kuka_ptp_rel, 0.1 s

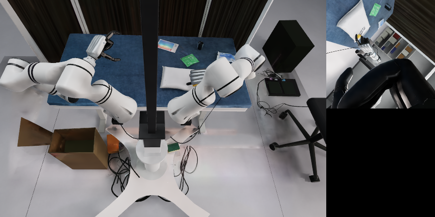R joints 44 -88 -15 -33 -139 85 -5, 347 -241 39, 19 0 -98, -18 98 -3, 67, tips -20 84 130, -31 139 144, -33 83 89, -45 83 72, -61 80 64. L joints -15 -76 -7 -103 108 89 -3, 327 170 309, 27 -90 -33, 67 -7 74, 103, tips 5 68 142, 14 159 143, 23 84 90, 37 81 76, 53 79 68. Camera -391 -16 955, 51 -3 -86, 1 -100 4

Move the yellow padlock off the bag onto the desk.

R: PTP_REL {A1 -0.12, A2 -0.87, A3 -0.10, A4 2.35, A5 -0.13, A6 1.59, A7 1.19}
R: GRIP(25.2)
R: SET_thumb({thumb_x 2.8, thumb_y 7.4, thumb_z -8.0})
R: SET_index({index_x -0.4, index_y -11.1, index_z -1.3})
